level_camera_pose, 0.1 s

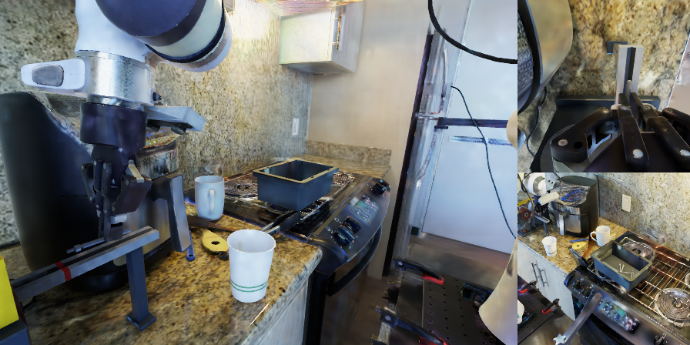R -196 169 312, -8 99 -13, 83 0 -56, 5. Camera 319, 1 25 97, 100 -3 0
R451542328492599487583500444005

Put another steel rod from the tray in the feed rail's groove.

R451543328492599487583500444002
